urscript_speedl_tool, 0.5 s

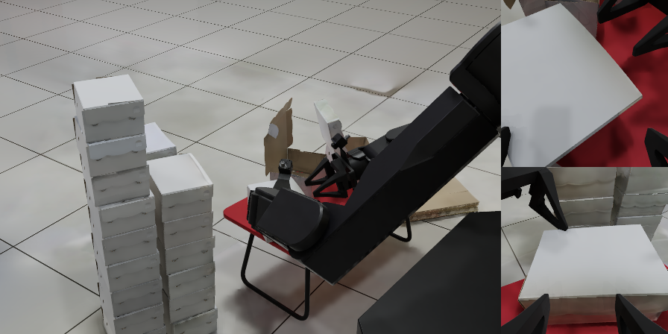R 138 778 1282, -91 29 -29, -31 0 95, 49. L 70 791 1195, 22 61 76, 96 0 -28, 100. Camera 871, -1 49 87, 100 1 0

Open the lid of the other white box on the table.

speedl(in_tool([-0.051, 0.006, 0.016, -0.01, 0.06, -0.01]), a=5) # right
rq_move(128) # right
speedl(in_tool([0.000, 0.000, 0.000, 0.00, 0.00, 0.00]), a=5) # left
rq_move(0) # left
